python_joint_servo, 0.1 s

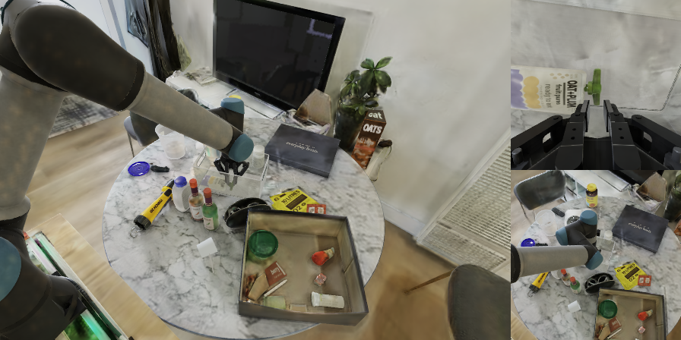R joints -192 -50 95 -126 -98 -40, 614 -26 58, -19 -11 -98, 49 -87 0, 18. Camera 122 -470 729, 60 41 -68, 60 -80 4
arm.servo_j([-3.345, -0.878, 1.663, -2.192, -1.714, -0.701])
arm.gripper.move(0.018)

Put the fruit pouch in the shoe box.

arm.servo_j([-3.352, -0.855, 1.683, -2.240, -1.714, -0.708])
